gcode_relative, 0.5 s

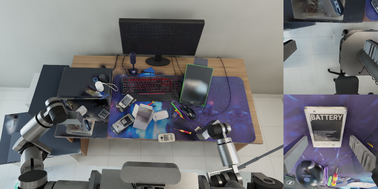R 460 -340 24, 29 25 -92, -67 74 -1, 50. L 379 429 249, 1 -4 -100, 1 -100 4, 78. Camera -44 12 1402, 48 3 -87, 4 -100 -1

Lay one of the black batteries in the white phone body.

T1 G91 G1 X-0.2 Y0.1 Z-3.4 A0.0 B0.0 C0.0 S49.9
T2 G91 G1 X0.0 Y0.0 Z0.0 A0.0 B0.0 C0.0 S77.0
